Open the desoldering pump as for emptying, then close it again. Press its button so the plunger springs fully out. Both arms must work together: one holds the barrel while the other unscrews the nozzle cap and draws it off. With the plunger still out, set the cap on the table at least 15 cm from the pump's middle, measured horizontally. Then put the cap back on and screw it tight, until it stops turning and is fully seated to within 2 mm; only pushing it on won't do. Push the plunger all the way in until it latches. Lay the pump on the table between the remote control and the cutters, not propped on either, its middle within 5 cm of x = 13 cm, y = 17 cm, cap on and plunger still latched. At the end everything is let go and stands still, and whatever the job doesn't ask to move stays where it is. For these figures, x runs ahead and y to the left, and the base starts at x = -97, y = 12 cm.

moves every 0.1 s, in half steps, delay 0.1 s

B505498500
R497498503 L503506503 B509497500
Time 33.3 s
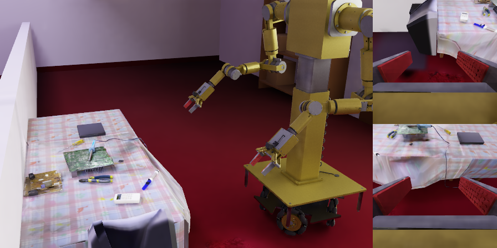C520 R500683803431569478467497594085e631623854 L573682604431568474465501594083e707623647 E500545

R497498503 L503506503 B514495500
R497498503 L501504503 B517493500
R499498504 B518492500
R499498504 B518492500
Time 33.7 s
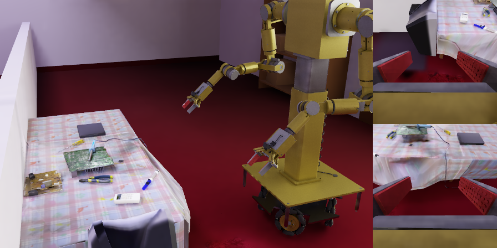C520 R497683803431569478467497594085e628623854 L570682604431568474465501594083e704623647 E500545

B518492500
B518492500
B517492500
B517492500
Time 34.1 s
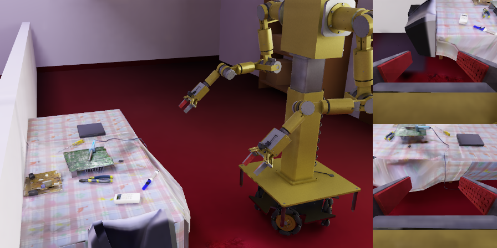C520 R492683803431569478467497594085e623623854 L564682604431568474465501594083e699623648 E500545

B517492500
B518492500
B518492500
B518492500
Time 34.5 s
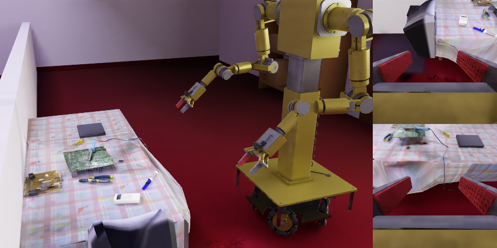C520 R487683803431569478467497594085e618623855 L560682604431568474465501594083e694623648 E500545

B518492500
B517492500
B517492500
B517492500
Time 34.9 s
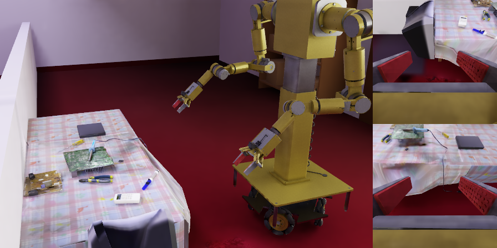C520 R482683803431569478467497594085e613623855 L555682604431568474465501594083e689623648 E500545

B518492500
B518492500
B518492500
B518492500
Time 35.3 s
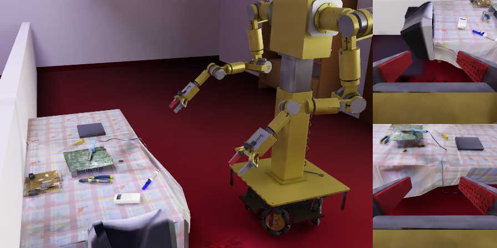C520 R477683804431569478467497594085e608623855 L550682605431568474465501594083e684623648 E500545

B518492500
B517492500
B517492500
B517492500
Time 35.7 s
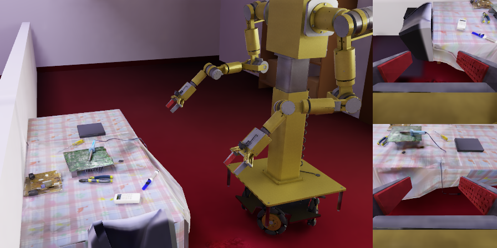C520 R472683804431569478467497594085e603623855 L545682605431568474465501594083e679623649 E500545

B518493500
B518493500
B518492500
B518492500
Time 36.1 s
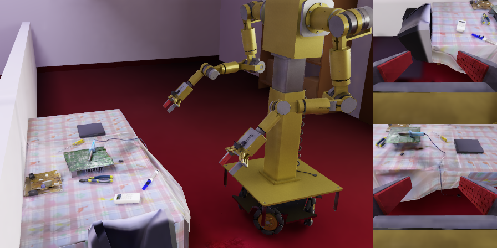C520 R468683804431569478467497594085e598623856 L540682605431568474465501594083e674623649 E500545

B517492500
B517492500
B517492500
B518492500
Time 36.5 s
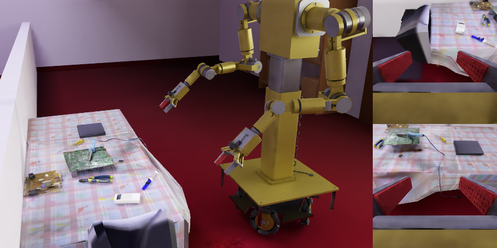C520 R463683804431569478467497594085e593623856 L535682605431568474465501594083e669623649 E500545

B518492500
B518492500
B518492500
B518492500
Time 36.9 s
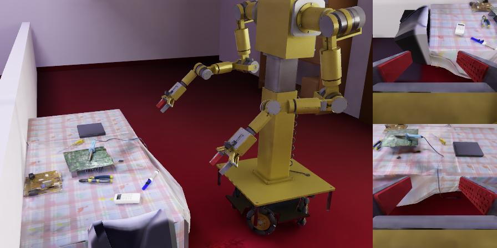C520 R458683805431569478467497594085e588623856 L530682605431568474465501594083e664623649 E500545

B517492500
B517492500
B517492500
B518492500
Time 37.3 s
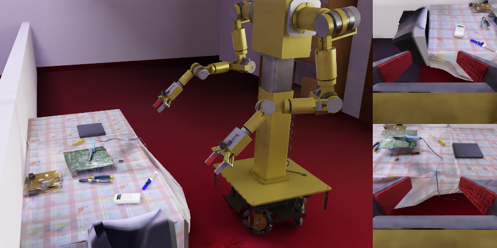C520 R453683805431569478467497594085e583623856 L525682606431568474465501594083e659623649 E500545

B518492500
B518492500
B518492500
B517492500
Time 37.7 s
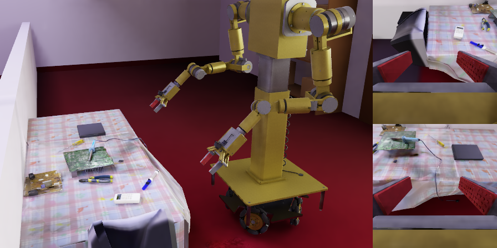C520 R448683805431569478467497594085e578623856 L520682606431568474465501594083e654623650 E500545

B517492500
B517492500
B518492500
B518493500
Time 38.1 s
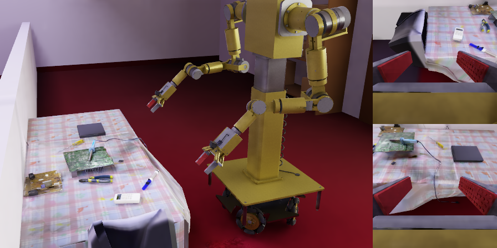C520 R443683805431569478467497594085e573623857 L515682606431568474465501594083e649623650 E500545

B518493500
B518492500
B517492500
B517492500
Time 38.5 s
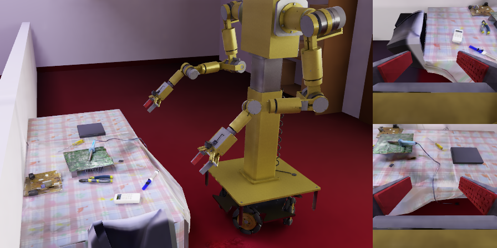C520 R438683805431569478467497594085e569623857 L510682606431568474465501594083e645623650 E500545

B517492500
B518492500
B518492500
B518492500
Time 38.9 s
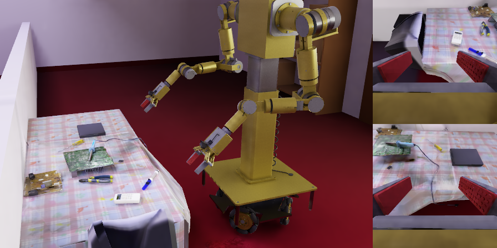C520 R433683806431569478467497594085e564623857 L506682606431568474465501594083e640623650 E500545

B518492500
B518492500
B518492500
B517492500
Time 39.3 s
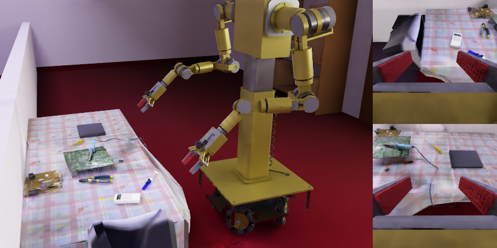C520 R428683806431569478467497594085e559623857 L500682607431568474465501594083e635623650 E500545

B517492500
B517492500
B517492500
B518492500
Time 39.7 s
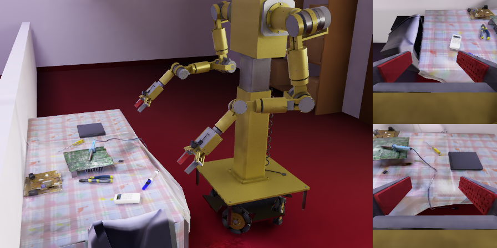C520 R423683806431569478467497594085e554623858 L496682607431568474465501594083e630623651 E500545

B518492500
B518492500
B518492500
B518492500
